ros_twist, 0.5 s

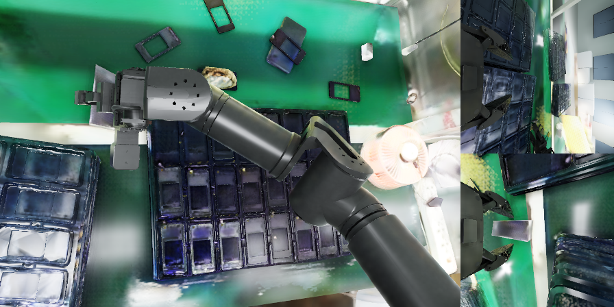R 577 -8 19, 31 11 -95, 33 92 22, 75. L 482 448 219, 76 -30 -58, -37 -93 -1, 92. Camera 341 80 845, 3 -37 -93, -37 -87 33

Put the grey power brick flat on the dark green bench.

right_twist: {linear: {x: 0.001, y: -0.001, z: -0.011}, angular: {x: 0.00, y: -0.01, z: 0.00}}
right_gripper: {position: 0.030}
left_twist: {linear: {x: 0.000, y: 0.000, z: 0.000}, angular: {x: 0.00, y: 0.00, z: 0.00}}
left_gripper: {position: 0.092}
